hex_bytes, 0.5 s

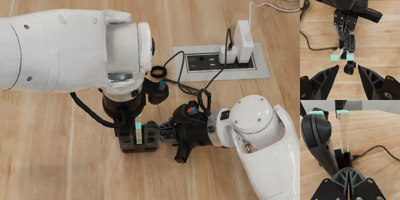R 16 779 392, -79 57 20, 25 0 97, 0. L -53 687 369, 0 100 0, 6 0 -100, 42. Camera 801, 0 85 53, 100 0 0

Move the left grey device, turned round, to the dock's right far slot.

7E5809824800800800FFF7FE7FF7FF8037FE8027BC
